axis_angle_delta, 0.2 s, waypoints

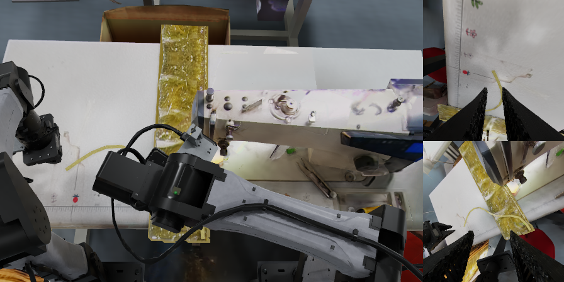R 178 61 218, 49 7 -87, -47 -82 -33, 62. L 262 331 83, -5 -2 -100, 96 29 -5, 26. Camera -21 15 845, 39 -4 -92, -1 -100 4

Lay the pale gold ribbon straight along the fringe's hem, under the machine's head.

right position: -0.3 -5.7 1.2; rotation: -0.83 -0.37 0.42 10.6; gripper: 6.9
left position: 0.3 -1.6 -0.8; rotation: 0.36 -0.77 0.52 3.1; gripper: 2.6
